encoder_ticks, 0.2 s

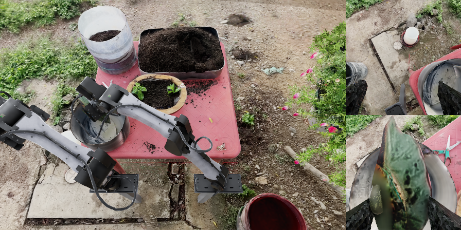R joints 64 133 143 -63 3 10, 261 286 226, 31 52 -80, 80 -59 -7, 66. L joints 61 73 95 -82 0 -1, 127 466 312, 24 44 -87, 88 -48 0, 94. Camera -164 -36 962, 47 1 -88, 0 -100 -1
2773,3560,3674,1336,2083,2167,66,2740,2876,3125,1117,2047,2040,94

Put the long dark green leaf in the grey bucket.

2785,3629,3684,1375,2097,2151,62,2740,2876,3125,1117,2047,2040,94
